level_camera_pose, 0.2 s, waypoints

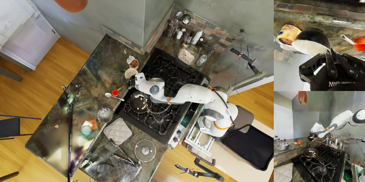R -77 1277 386, -56 71 43, -50 13 -86, 6. Camera 1540, 0 97 22, 100 0 0
R481819347444571543450513414006

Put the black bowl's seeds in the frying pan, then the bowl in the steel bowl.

R482818332454576545438509422000
